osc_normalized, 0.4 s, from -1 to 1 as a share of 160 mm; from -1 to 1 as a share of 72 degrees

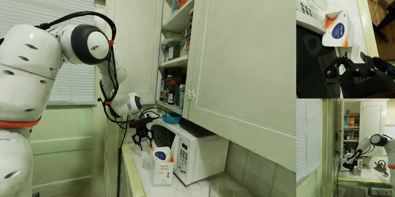R 558 72 111, 7 -42 -90, -75 58 -32, 58. Camera 53 -404 503, 71 69 -13, 70 -71 7

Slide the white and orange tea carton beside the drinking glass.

[0.048, -0.006, -0.122, -0.005, -0.001, 0.035, -0.11]
